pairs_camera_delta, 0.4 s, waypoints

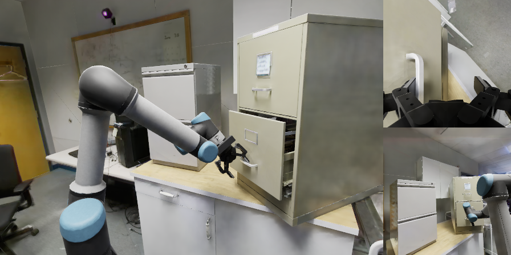R 214 186 885, 63 78 5, -76 63 -17, 85. Camera 594, -5 -97 -23

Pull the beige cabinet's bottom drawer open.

position x=-28 y=+2 z=-10 rotation rx=+0.0 ry=-0.1 rz=-0.1
